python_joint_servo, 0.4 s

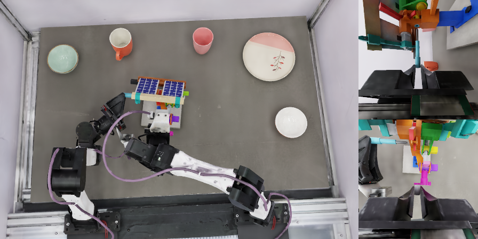R joints 65 111 97 -53 47 60, 279 44 157, 75 -7 -65, -10 -100 -1, 15. L joints -4 110 31 80 49 90, 423 170 142, 60 -80 0, 1 1 -100, 15. Camera -14 -11 1441, 26 -1 -97, -5 -100 0
right.servo_j([1.133, 1.945, 1.687, -0.918, 0.817, 1.055])
right.gripper.move(0.015)
left.servo_j([-0.071, 1.917, 0.543, 1.403, 0.852, 1.568])
left.gripper.move(0.015)

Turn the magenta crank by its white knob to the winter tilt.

right.servo_j([1.127, 1.904, 1.658, -0.936, 0.835, 1.039])
right.gripper.move(0.013)
left.gripper.move(0.000)
